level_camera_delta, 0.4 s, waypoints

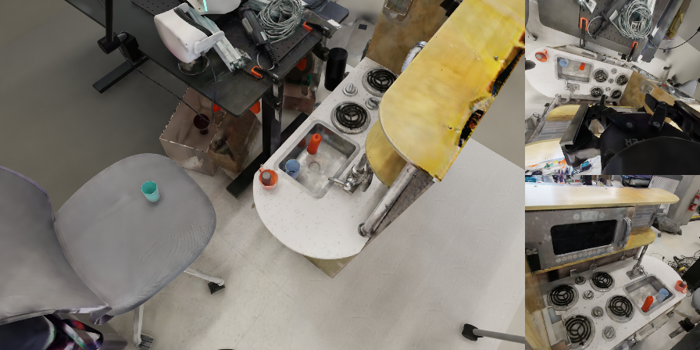R 163 459 758, 30 95 13, 34 -24 91, 88. Camera 934, 0 89 45, 100 0 0

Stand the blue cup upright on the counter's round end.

R572633378497496485500
